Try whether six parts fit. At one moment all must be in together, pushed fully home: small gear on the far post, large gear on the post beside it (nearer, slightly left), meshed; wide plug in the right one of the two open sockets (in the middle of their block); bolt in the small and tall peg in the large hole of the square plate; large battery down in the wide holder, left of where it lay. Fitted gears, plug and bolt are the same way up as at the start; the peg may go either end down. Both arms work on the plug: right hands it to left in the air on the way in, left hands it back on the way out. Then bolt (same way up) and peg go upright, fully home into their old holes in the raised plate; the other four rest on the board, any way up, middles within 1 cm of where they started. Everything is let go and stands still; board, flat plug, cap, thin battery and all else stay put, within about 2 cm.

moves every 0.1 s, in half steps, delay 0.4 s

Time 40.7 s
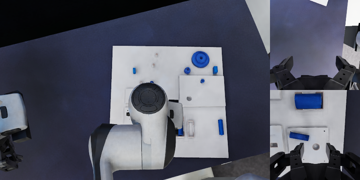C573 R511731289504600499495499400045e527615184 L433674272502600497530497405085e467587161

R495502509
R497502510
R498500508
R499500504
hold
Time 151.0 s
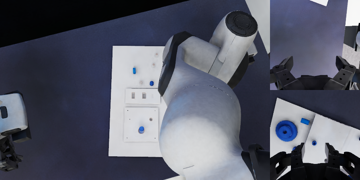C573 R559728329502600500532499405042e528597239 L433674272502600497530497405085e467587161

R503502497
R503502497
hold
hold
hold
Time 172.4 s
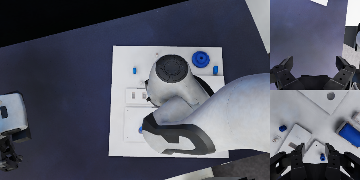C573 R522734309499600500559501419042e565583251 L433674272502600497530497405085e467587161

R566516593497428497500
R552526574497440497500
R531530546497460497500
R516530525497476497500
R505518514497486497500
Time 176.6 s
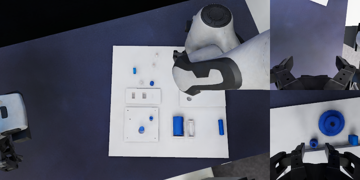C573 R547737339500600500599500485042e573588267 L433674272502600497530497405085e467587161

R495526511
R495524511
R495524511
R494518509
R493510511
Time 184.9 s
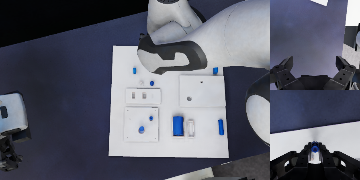C573 R521736354501600500599500483014e565596278 L433674272502600497530497405085e467587161

R495508503
R495506503
R495506503
R495506503
R497508503
R498508501
R499508502
R499506502
R499504504
R499502504
R499502504
R499502504
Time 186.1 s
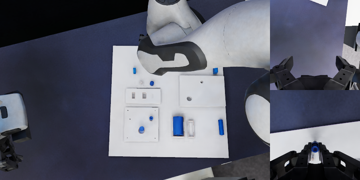C573 R521737353500600500599500484014e564597279 L433674272502600497530497405085e467587161

R499502504
R499502504
hold
hold
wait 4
R500504500
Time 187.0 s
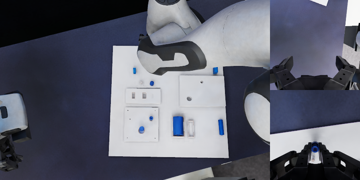C573 R521737354500600500599500483014e564597279 L433674272502600497530497405085e467587161

R499512502
R499516502
R499520502
R499520502
R499518502
R498514501
R499512502
R500510500
R500512500
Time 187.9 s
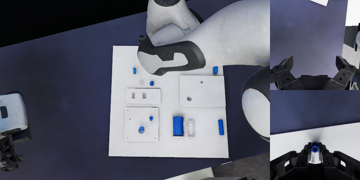C573 R521740354500600500599500483014e564598281 L433674272502600497530497405085e467587161

R500510500
R500510500
R500510500
R500510500
R500510500
R500510500
R500510500
R500510500
R500506500500498500526
R501500498500498500526
R501500498500498500526
R501500498500498500516
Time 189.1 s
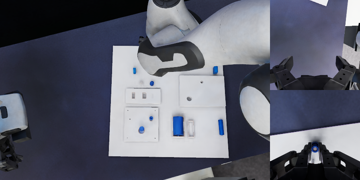C573 R521741354501600500599499483014e564599282 L433674272502600497530497405085e467587161

hold
hold
R501488498
R502478499
R513460497500502500518
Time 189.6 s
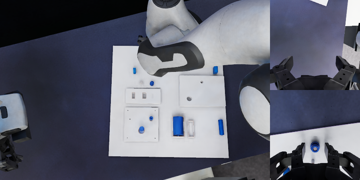C573 R521741354501600500599499483040e564599282 L433674272502600497530497405085e467587161

R524444496500502500518
R568442487500516500518
R609444480499530502505
R644454467498540501500
R661462457498546501500
R651468456499544502500
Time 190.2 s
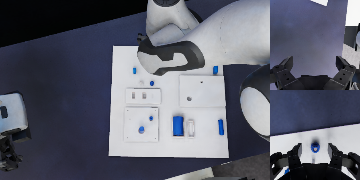C573 R521739355501600501599499483055e565598281 L433674272502600497530497405085e467587161

R632472457501542502500
R600484461501536504500
R574496464501530504500
R541504470501520504500
R519508474501514504500
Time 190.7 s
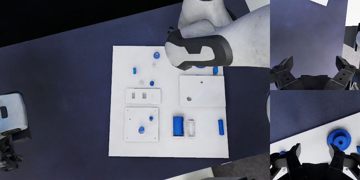C573 R549735354502600499591498459058e572593275 L433674272502600497530497405085e467587161

R504502478501508504500
R498498483501506504500
R497496487501506504500
R497494487501506504500
R497494487501506504500
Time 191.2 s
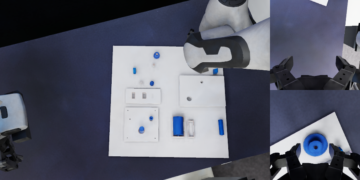C573 R559737351502600499587498451058e575591273 L433674272502600497530497405085e467587161

R499494487501504504500
R499492489
R500490492
R501488496
R502490499
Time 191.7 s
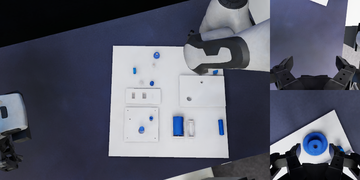C573 R559737350501600499586499449058e575591273 L433674272502600497530497405085e467587161

R502494499
hold
hold
hold
hold
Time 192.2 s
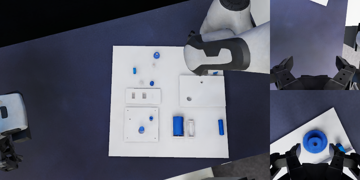C573 R558736349500600500585500448058e575591271 L433674272502600497530497405085e467587161

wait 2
R499514502
R499524502
R499532504
R500538506
R500536508
R499532510
R501526511
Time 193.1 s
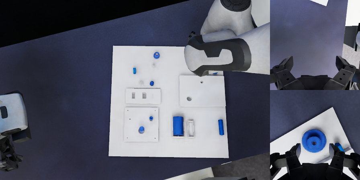C573 R559736348500600500586500448058e575590271 L433674272502600497530497405085e467587161

R503520513
R503518513
R503516513
R503516513
R501514511
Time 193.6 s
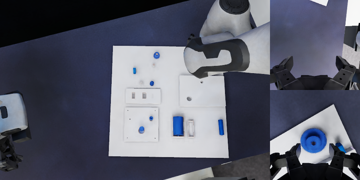C573 R558739348499600499586500448058e575591273 L433674272502600497530497405085e467587161

R499508510
R498504508
R499498504
R498496501
R499496498
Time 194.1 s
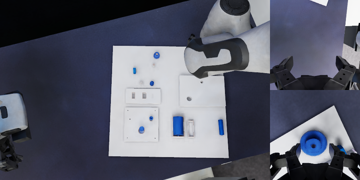C573 R559741348499600500585501448058e575592274 L433674272502600497530497405085e467587161

R501496496
R501496496
R501496496
R501496496
R501496496
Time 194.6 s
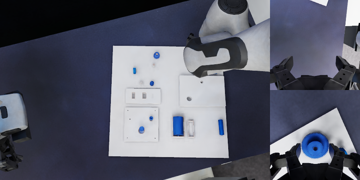C573 R558741350499600500586500449058e575593276 L433674272502600497530497405085e467587161

R501496496
R501496496
R501496496
R501496496
R501496496
R501496496
R501496496
R501498496
R501500496
R501500496501502498460
R501500496501502498460
R501500496500500500460
R501498498500500500460
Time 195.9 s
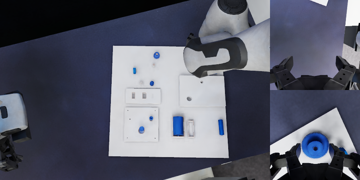C573 R558741350500600500586500448058e575593276 L433674272502600497530497405085e467587161

R501498498500500500469
R501498498500500500469
R501498498500500500469
hold
hold
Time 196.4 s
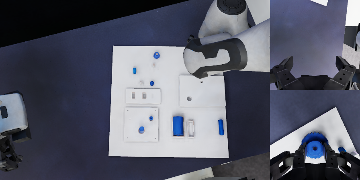C573 R559742349500600500585500448031e575593275 L433674272502600497530497405085e467587161

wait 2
R500488500
R500474500
R474452497
R446434492
R398440485
R361454479
R339472475
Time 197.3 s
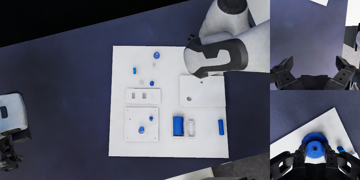C573 R559740349501600500585499448031e574592274 L433674272502600497530497405085e467587161

R333484473
R349494482
R365498492
R408520504
R441544511
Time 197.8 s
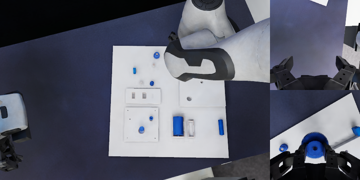C573 R539730346502600501586499449031e570588267 L433674272502600497530497405085e467587161

R472558517
R486564521
R489554526
R486540527
R485530525
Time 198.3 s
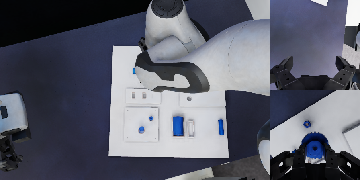C573 R519728341501600501586499448031e564589266 L433674272502600497530497405085e467587161

R485522525
R485520523
R485520523
R486522519
R490520514
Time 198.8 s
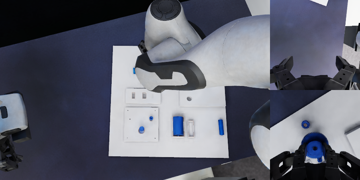C573 R520733341502600499585498448031e563591270 L433674272502600497530497405085e467587161

R496514507
R499504504
R502496501
R502492499
R503490497
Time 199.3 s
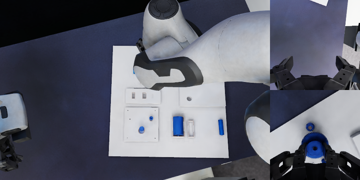C573 R517736344500600500585500448031e562593273 L433674272502600497530497405085e467587161

R504492495
R504492495
R504492495
R504492495
R504492495
R504492495
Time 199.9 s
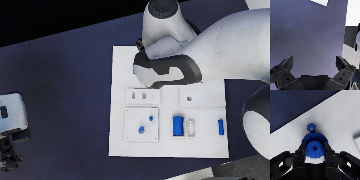C573 R517737344500600500585500448031e562594274 L433674272502600497530497405085e467587161

R504494495
R504496493
R504500493
R502500494
hold
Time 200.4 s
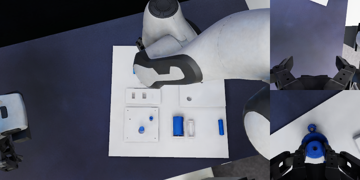C573 R517736345500600500585500448031e562594274 L433674272502600497530497405085e467587161

hold
hold
hold
R498504499
R498506499
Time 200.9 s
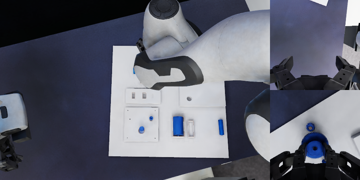C573 R518736343500600500585500448031e563593273 L433674272502600497530497405085e467587161

R498508499
R498510499
R498510499
R498510499
R498508501
R498508501
R497508503
R497508503
R497508503
R497508503
R497508503
R495508503
R495508503
R495506503
R497506503
R497504503
R497500503
R499498504
R499498504
R499498504
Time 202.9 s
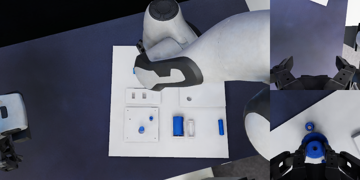C573 R518737343500600500585500448031e562594274 L433674272502600497530497405085e467587161

hold
hold
hold
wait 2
R500504500
R500504500
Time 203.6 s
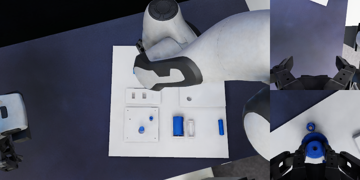C573 R517737344500600500585500448032e562594274 L433674272502600497530497405085e467587161

R499510502
R499512504
R499516504
R497518503
R497518503
R498516501
R499512502
R499510502
R499510502
